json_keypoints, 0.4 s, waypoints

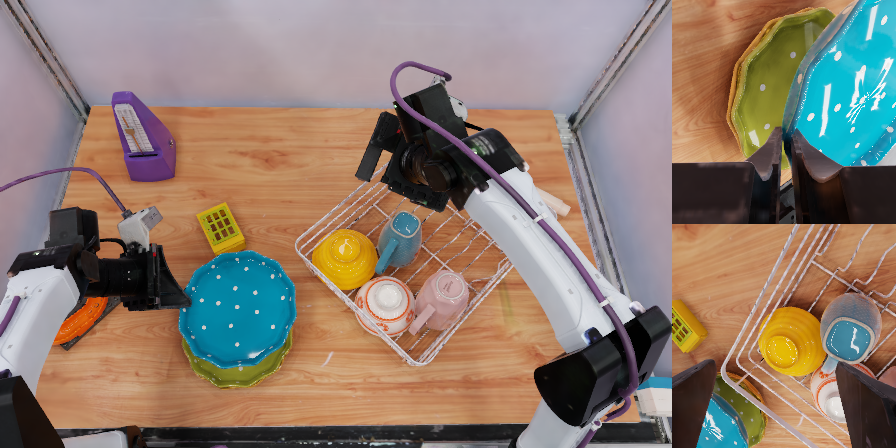R 409 -88 241, 58 15 -80, -22 -92 -33, 91. L 257 253 109, 31 -59 -74, -11 -80 59, 6. Camera -14 13 891, 47 -2 -88, 0 -100 2
{"right": {"points": [338.7, -106.1, 337.3, 420.7, -37.6, 259.7, 396.3, -139.1, 223.1]}, "left": {"points": [220.3, 324.4, 198.0, 256.1, 242.8, 116.4, 258.9, 263.8, 100.9]}}

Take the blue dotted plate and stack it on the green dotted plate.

{"right": {"points": [341.6, -117.9, 305.0, 414.8, -65.8, 207.9, 382.4, -170.9, 190.9]}, "left": {"points": [216.3, 328.1, 202.4, 248.0, 245.5, 120.7, 251.0, 261.1, 108.6]}}
